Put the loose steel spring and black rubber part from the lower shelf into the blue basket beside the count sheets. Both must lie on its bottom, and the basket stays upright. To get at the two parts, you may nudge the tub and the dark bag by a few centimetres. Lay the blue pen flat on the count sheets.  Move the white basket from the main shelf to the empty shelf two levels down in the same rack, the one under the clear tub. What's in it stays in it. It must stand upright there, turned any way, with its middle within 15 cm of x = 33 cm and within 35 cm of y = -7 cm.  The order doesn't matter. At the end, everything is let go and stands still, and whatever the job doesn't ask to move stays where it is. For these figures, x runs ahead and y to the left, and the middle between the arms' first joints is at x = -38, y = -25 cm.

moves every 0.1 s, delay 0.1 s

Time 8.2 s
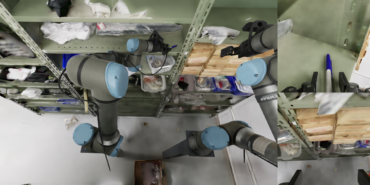C562 R618633379499588547600503496088 L553670435581543541546499411036

hold
hold
hold
hold
L500500500500501501464
L500500500500501501464
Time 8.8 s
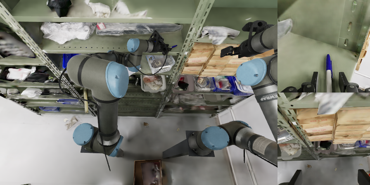C562 R618633379499588547600503496088 L554670435581543541546499411036

L500500500501501500465
L500499500500500499482
L500500499500500500492
L499501500500500501492
L499500500501500500492
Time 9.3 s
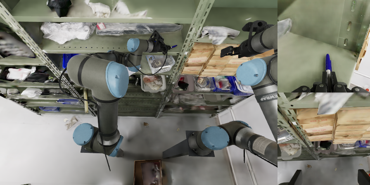C562 R618633379499588547600503496088 L554670435581543541545500411008

hold
hold
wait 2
L499496500
L498491499
L497487499
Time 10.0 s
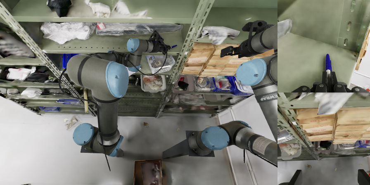C562 R618633379499588547600503496088 L554670435581543541545500411008

L497485499
L498489499
L499493499
L500497500
L500498500
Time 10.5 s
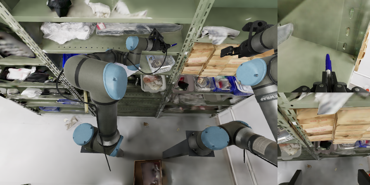C562 R618633379499588547600503496088 L553666434581543541545500411008

L500498500
L500498500
L500498500
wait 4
L494499493
L479497476500500501492
L461498453
L449500434501499502492
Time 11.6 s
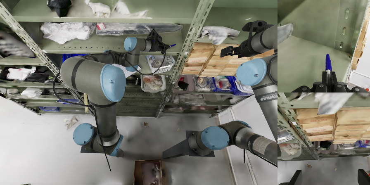C562 R618633379499588547600503496088 L548665429581543541545500411008

L449505426
L457508431501499502492
L472509451
L487506476
L496503494
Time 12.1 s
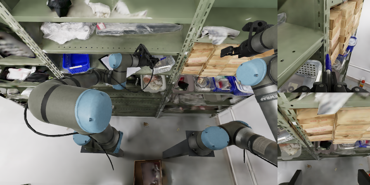C562 R618633379499588547600503496088 L531667402579544542546503411008

L500501500
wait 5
L492510508
L470533528500496500492
L438563551500491500492
L408589563499487500492
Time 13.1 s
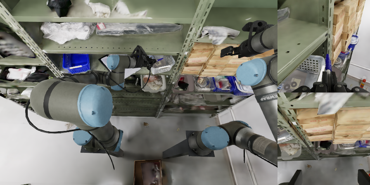C562 R618633379499588547600503496088 L524674407578544544548503413008

L433562541499491500492
L423565533499490500492
L414567524500488499492
L422562520499489499492
L435549507500491498492
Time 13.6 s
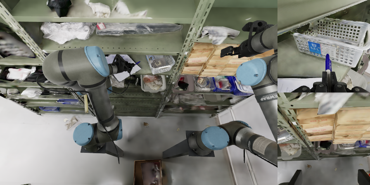C562 R618633379499588547600503496088 L485707424569544557564501423008

L444540501501492498492
L442540500500491498492
L475517499500496499492
L494503499
hold
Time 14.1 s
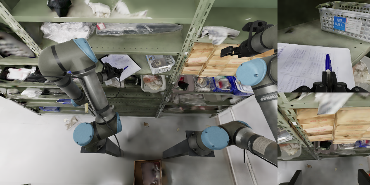C562 R618633379499588547600503496088 L465722425563543564571500430008

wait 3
L501502505
L502504511
L503505511
L503505510
L503506509
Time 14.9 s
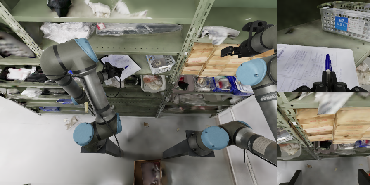C562 R618633379499588547600503496088 L466723428564543564571500430008

L503506511
L502504507
L502504507
L502504507
L502505508
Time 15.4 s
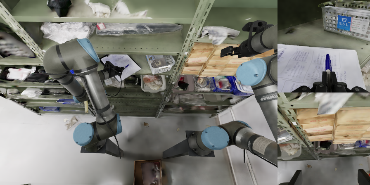C562 R618633379499588547600503496088 L467724431564543564571500430008

L502504507
L501504506
L502504505
L501504504
L502504503
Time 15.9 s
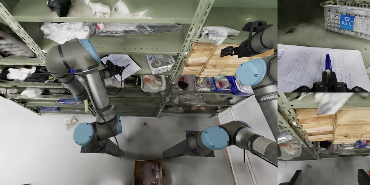C562 R618633379499588547600503496088 L467726434564543564571500430008

L501504503
L502504503
L501504503
L501504502
L501503502
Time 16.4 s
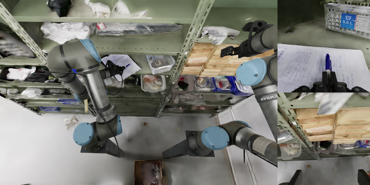C562 R618633379499588547600503496088 L468727435564543564571500430008

L501503501
L501503501
L501504501
L501503501
L501503501
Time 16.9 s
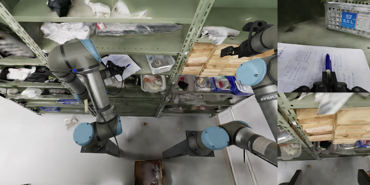C562 R618633379499588547600503496088 L468728436564543564571500430008

L501503501
L501504501
L501504501
L501504501
L501503501
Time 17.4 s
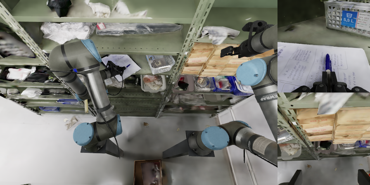C562 R618633379499588547600503496088 L468729436564543564571500430008

L501502500
hold
hold
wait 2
L500500500500500500524
L500500500500500500524
